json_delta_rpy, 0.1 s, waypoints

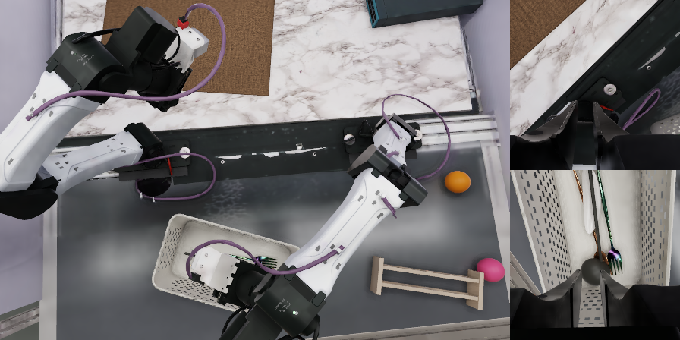R -303 79 151, 13 48 -87, 90 -43 -10, 19. L 88 200 186, 26 -30 -92, -72 -70 3, 18. Camera -176 42 849, 14 -1 -99, -8 -100 0

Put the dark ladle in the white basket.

{"done": true}
